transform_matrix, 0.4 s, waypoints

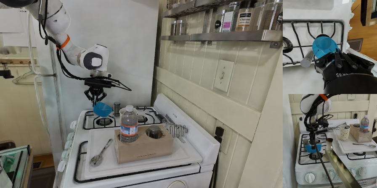R 419 340 111, -15 3 -99, -95 27 15, 4. Camera 258 -543 492, 45 83 -32, 89 -46 6
matrix: -0.268 -0.952 -0.150 0.419 -0.963 0.267 0.027 0.340 0.014 0.152 -0.988 0.111; gripper: 0.004

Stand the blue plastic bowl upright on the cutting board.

matrix: -0.266 -0.952 -0.150 0.416 -0.964 0.265 0.027 0.336 0.014 0.152 -0.988 0.156; gripper: 0.000
